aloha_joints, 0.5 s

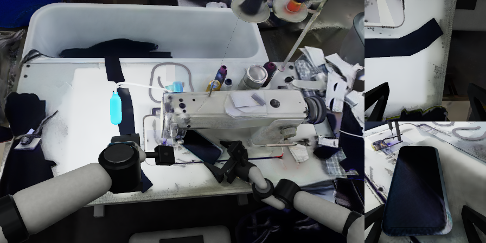R joints -2 59 -50 -112 26 -7 1, 380 -75 13, 63 65 -42, 72 -69 1, 89. L joints -54 73 -74 -140 -6 59 -58, 307 191 151, 0 1 -100, -100 -4 0, 89. Camera 122 140 827, 42 -13 -90, -9 -99 10
[-0.943, 1.272, -1.289, -2.451, -0.103, 1.026, -1.006, 0.99, -0.040, 1.038, -0.866, -1.950, 0.452, -0.119, 0.012, 0.98]

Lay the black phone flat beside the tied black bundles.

[-0.943, 1.272, -1.289, -2.451, -0.103, 1.026, -1.006, 0.99, -0.040, 0.996, -0.866, -1.940, 0.437, -0.093, 0.005, 0.96]
